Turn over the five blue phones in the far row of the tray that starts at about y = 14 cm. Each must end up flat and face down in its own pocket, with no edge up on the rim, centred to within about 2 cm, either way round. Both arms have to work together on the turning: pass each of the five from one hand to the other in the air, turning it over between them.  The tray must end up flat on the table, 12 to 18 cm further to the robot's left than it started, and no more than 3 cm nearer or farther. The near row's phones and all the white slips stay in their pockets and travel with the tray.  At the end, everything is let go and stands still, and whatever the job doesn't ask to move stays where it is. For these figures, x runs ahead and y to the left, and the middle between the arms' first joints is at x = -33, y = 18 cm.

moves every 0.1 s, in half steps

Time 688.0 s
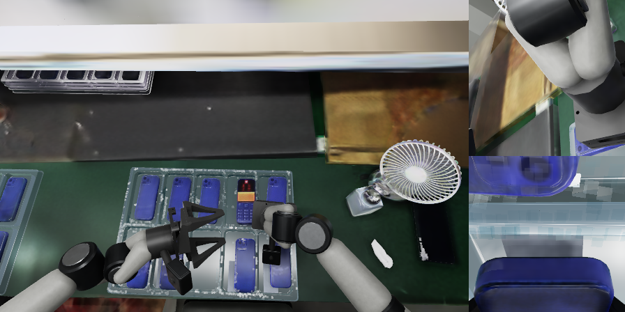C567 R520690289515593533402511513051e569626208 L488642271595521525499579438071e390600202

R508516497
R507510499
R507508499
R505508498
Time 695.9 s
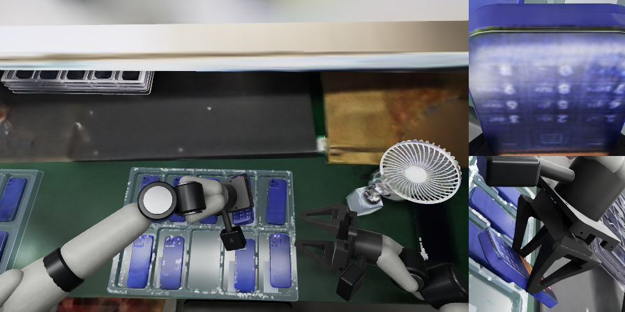C567 R524642270406521529501421561071e591619176 L497667292540589520411543485051e413600226

L489460476477478442490
R491500501 L487462479479478443490
R484500502 L487462479479478443490
R461500499 L489466476477478442490
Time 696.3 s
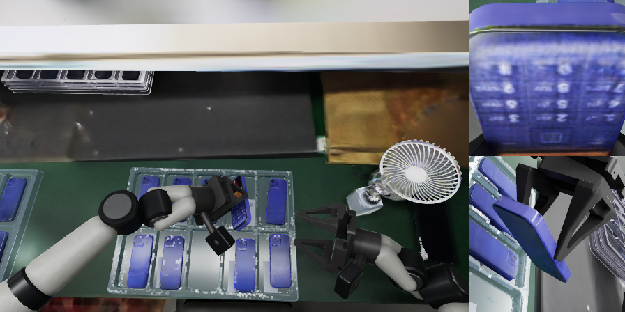C567 R522642271407522530501421562071e590620176 L495658288571568517440571463051e404603218

R442498499 L490468474477480442490
R422496499 L492470473477480442490
R414494502 L493472475477480442490
R419490500 L495474476479482447490
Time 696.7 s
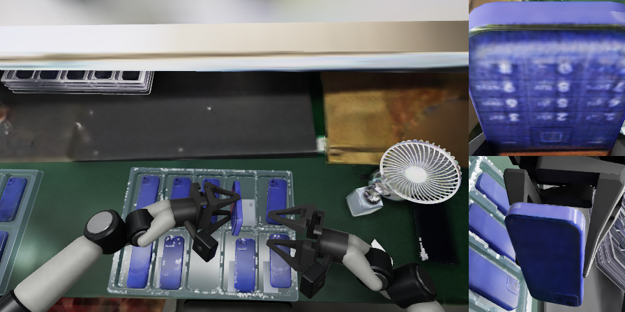C567 R510643271407522529501422562071e587625177 L494653284589542520474580447051e399607212

R434490502 L494476478482484455490
R455492503 L496478479489490469490
R468492499 L496482483495494481490
R483494499 L499486491498498490490
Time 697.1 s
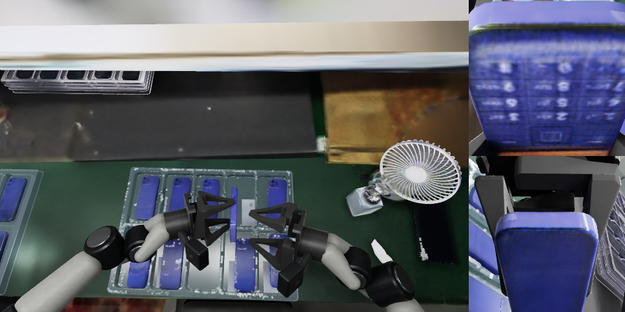C567 R500642271407521529501421562071e583629179 L493650280594523525497578438051e397610207

R490494498 L500490496
R494496498 L501492498
R494496498 L501494498
R494496498 L501494498
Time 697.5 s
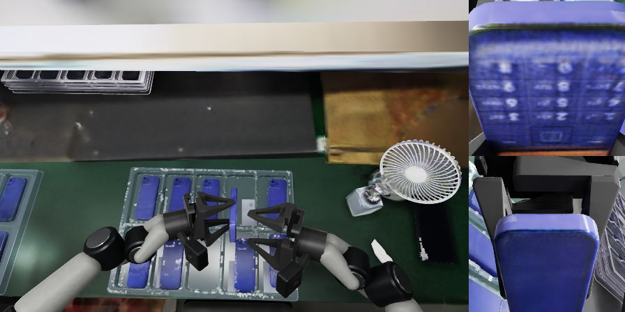C567 R500642271407521529501421562071e583629179 L493649280594522525498578438051e397610207

R494496498 L501494498
R496498498 L501494498
L500496500
hold
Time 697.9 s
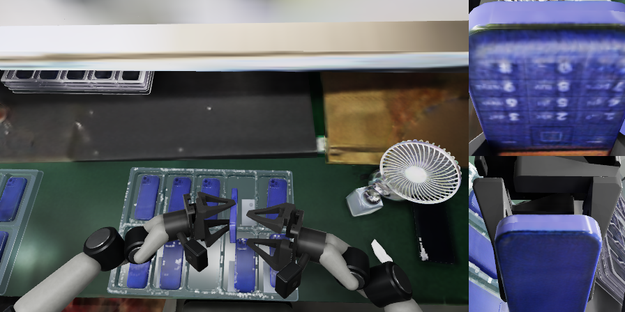C567 R500642271407521529501421561071e583629179 L494649280595522524498578438051e397610207

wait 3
R497500503
R494502504
R485506509
R479508513498498499500
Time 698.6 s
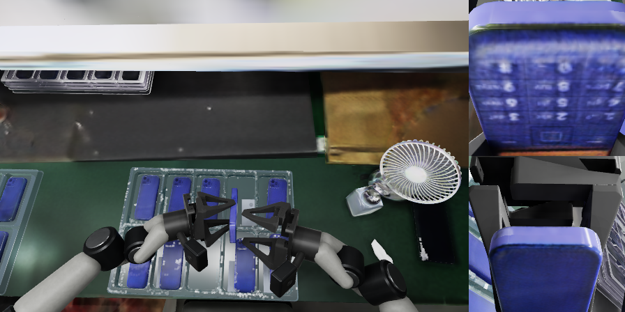C567 R497642272406520529501421561071e582631180 L494649280595521524498578438051e397610207

R476508511
R476506511
R481506505
R490506502
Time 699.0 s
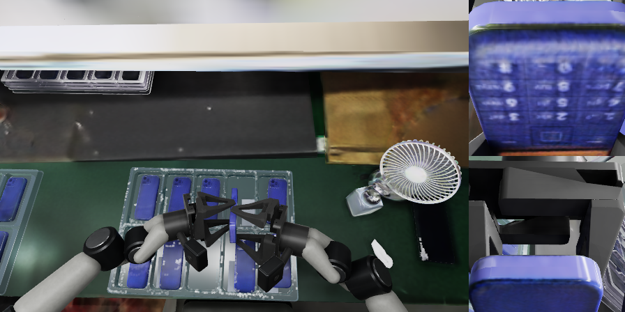C567 R492642273406520528502421561071e579633182 L494649280595521524498578438051e396610207

R497508501497500497471
R500506500497500497471
R503506499499498497484
R502502501501500498492 L502502496
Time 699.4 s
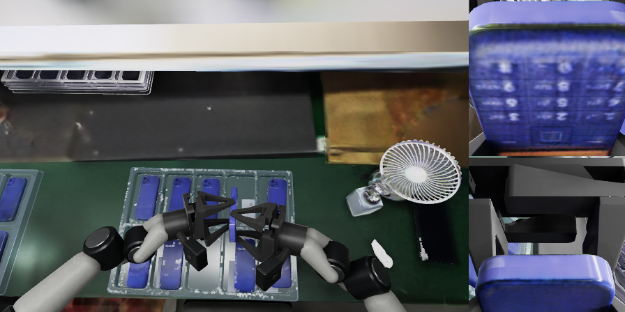C567 R492642273406521528501421562051e579633183 L493648280595521525499578438051e396610207

R502502501501500498492
R502504501499500497492
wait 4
L501502498500500500521
L501502498500500500521
L500500500502500501515
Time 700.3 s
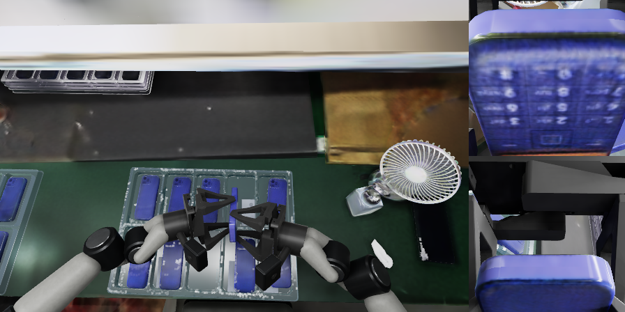C567 R492643273407522528500422562051e579633183 L494649280595521524499578438070e396610207

hold
hold
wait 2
L488498502
L476498501500498500500
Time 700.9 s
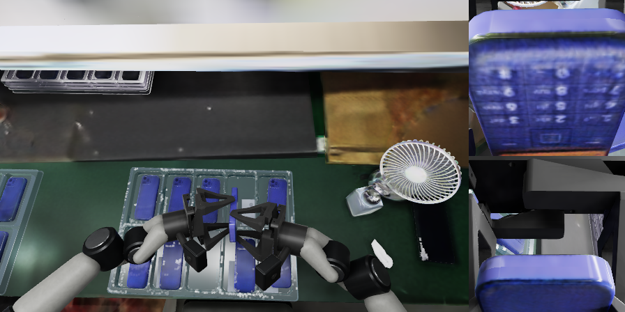C567 R492643273407522528500422562051e579633183 L493648280595521525498579438071e396609206

R502502505502498496490 L444494493500494500500
R502504512502496490490 L420488483498492499500
R502512516507492473490 L394482472497492501500
R499518517510488461490 L383476463499492502500
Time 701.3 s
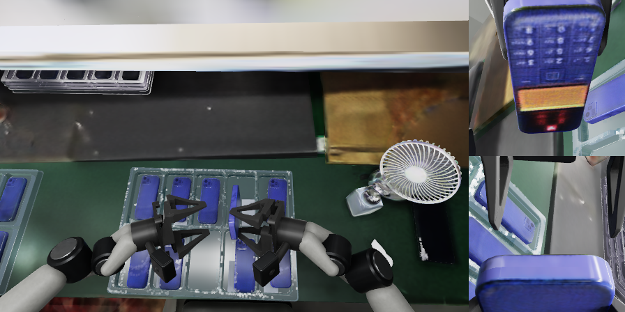C567 R492645275409533525487420559051e579631187 L476645275593521529501579438071e389599200

R503522519513484449490 L380472455499492502500
R506526522514484441490 L382470450497494501500
R506528522516482437490 L398472454497494501500
R506530522517482440490 L413476458
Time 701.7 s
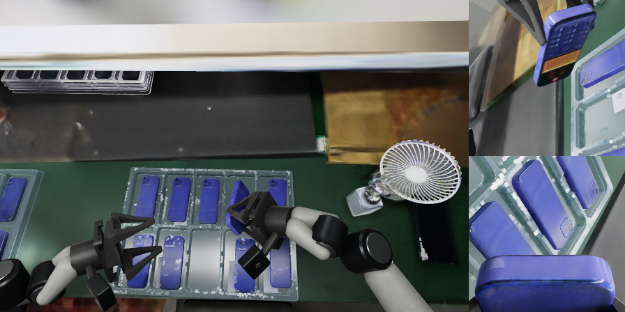C567 R493652278428567519447429547051e579625196 L455638266592521532503579439071e384582191

R507532525517484440490e479488548 L444484469
R505534524515482439490e471492548 L463492480
R502538520515482439490 L482498490
R500538520517480440490 L493502495
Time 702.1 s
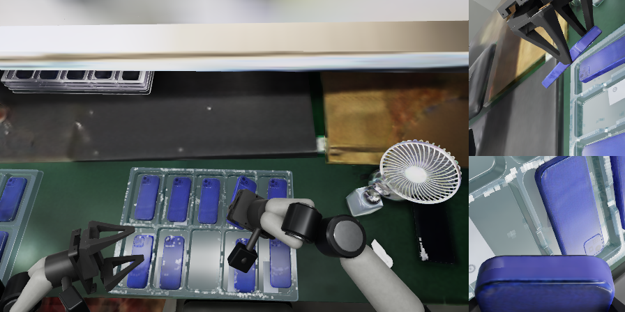C567 R495662282462590521416457532051e574622206 L449636263592521533504579438071e383577189

R504538521517480440490 L497504497
R503540523515482439490 L496504498
R501546522514482441490 L496504498
R501552522516482442490 L496504498
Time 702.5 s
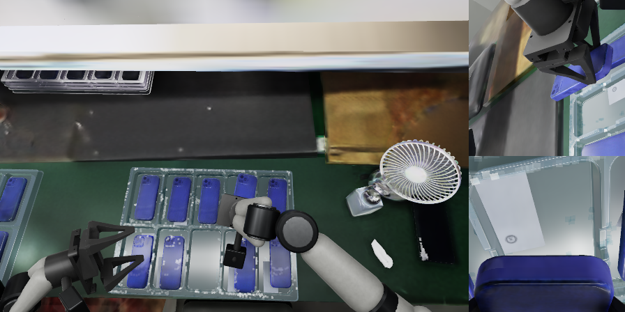C567 R497673286501596528402495518051e566621214 L449636263592521533504579438071e383577188

R499564522511486459490 L498502499
R498572521506492476490e461506520 L498502499
R497556516504498491490e477502512
R496534509
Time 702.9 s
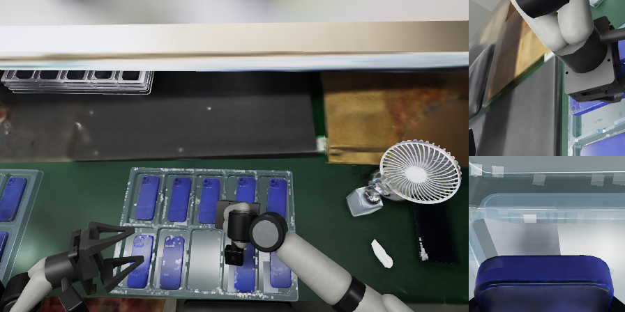C567 R498686288515594532401512512051e559622218 L449636263592521533504578438071e383577188

R494508508
R496502505
hold
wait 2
R497500503
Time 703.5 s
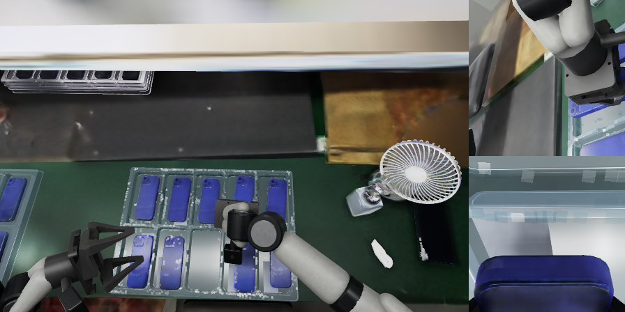C567 R497687289515593532401511512051e559622218 L449636263592521533504578438071e383577188

hold
hold
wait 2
R501504498
R500508496
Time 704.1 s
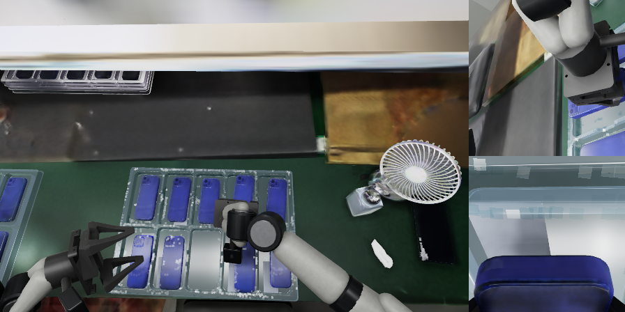C567 R497687289514593533401511513051e559622218 L449636263592521533504578438071e383577188

R501514494
R501520494
R506520496
R509518495
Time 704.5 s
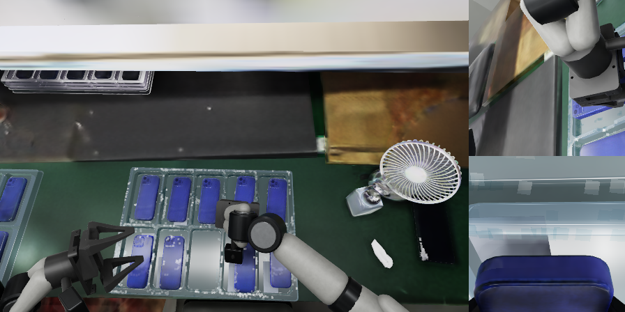C567 R497689290514593533401510513051e558623218 L449636263592521533504578438071e383577188

R509512495
R507512494e506492502
R507512494e506492502
R506508496
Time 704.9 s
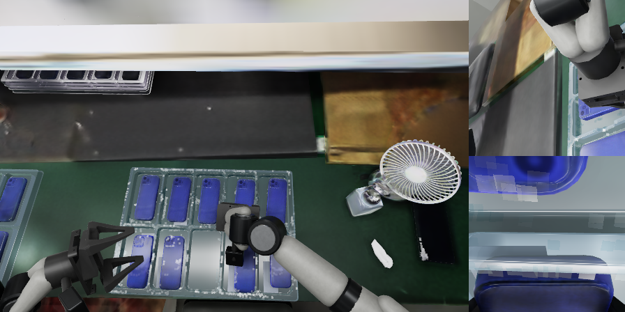C567 R498692288514594533401510512051e559623218 L449636263592521533504578438071e383577188

R504502502500498500514
R504500502500498500506
R504500500
R504500500
